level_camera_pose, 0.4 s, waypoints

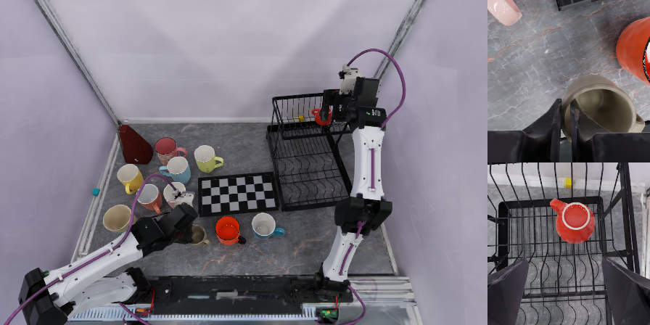R 310 668 628, -10 56 82, 100 4 9, 77. L -188 873 265, 14 86 50, 99 -8 -15, 9. Camera 981, 0 85 53, 100 0 0
R578667407490556582600504509077 L453718316514586550599492485009

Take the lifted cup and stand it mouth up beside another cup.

R580670409493557582600500508076 L452726316511586549599496484000
